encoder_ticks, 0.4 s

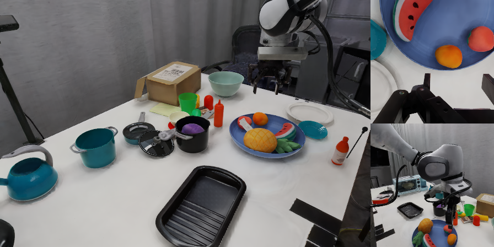R joints 0 26 -20 -104 10 129 32, 618 -194 141, 1 0 -100, 82 57 1, 70. Camera 315 577 500, 57 -63 -53, -75 -66 -2
2050,2343,1824,865,2166,3515,2410,70

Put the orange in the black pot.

2041,2401,1841,862,2190,3573,2400,70
